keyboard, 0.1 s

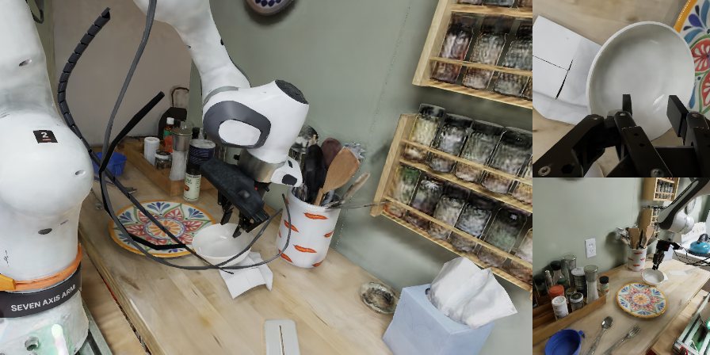R -6 406 667, -19 96 22, -76 -28 58, 39. Camera 513, 7 38 92, 98 -18 0

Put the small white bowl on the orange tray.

> d8 s6 l1
